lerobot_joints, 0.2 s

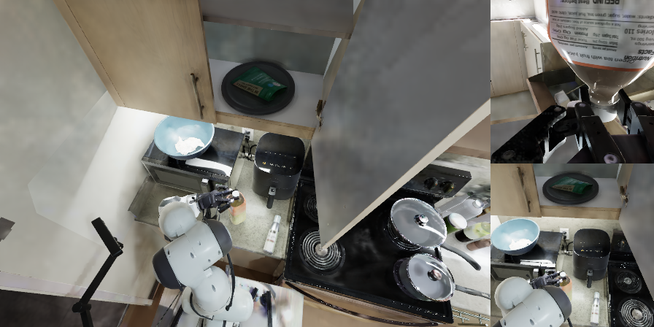R joints 4 5 40 -142 -76 66 150, 420 23 335, 33 -93 15, 94 34 1, 30. Camera -28 -106 1320, 53 10 -84, 19 -98 0
{"j1.pos": 3.9, "j2.pos": 5.3, "j3.pos": 40.0, "j4.pos": -141.8, "j5.pos": -76.4, "j6.pos": 66.4, "j7.pos": 149.6, "grip.pos": 34}

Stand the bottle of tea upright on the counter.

{"j1.pos": 5.3, "j2.pos": 12.0, "j3.pos": 39.6, "j4.pos": -139.6, "j5.pos": -75.7, "j6.pos": 60.8, "j7.pos": 153.5, "grip.pos": 0}
